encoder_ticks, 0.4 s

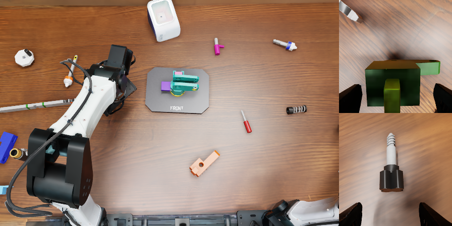R joints -51 100 55 -12 -15 -21, 297 -545 62, 54 -27 -80, -44 -90 0, 57. L joints -12 106 74 -48 -13 -57, 374 207 69, 20 19 -96, 70 -71 1, 72. Camera 49 44 896, 31 -1 -95, -2 -100 0
1464,3189,2671,1916,1879,1812,57,1916,3257,2890,1496,1898,1402,72

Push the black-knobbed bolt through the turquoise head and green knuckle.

1464,3189,2671,1916,1879,1812,58,1925,3262,2870,1509,1907,1403,72
